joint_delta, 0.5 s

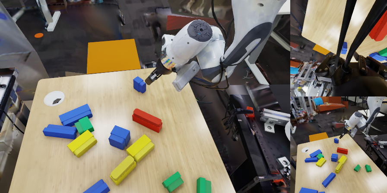R joints 8 31 -36 -134 -39 190 57, 545 -259 129, 35 -35 -87, 62 78 -6, 62. Camera 574 349 717, 0 -65 -76, -100 -1 1

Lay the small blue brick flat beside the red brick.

R552615454538578584551500
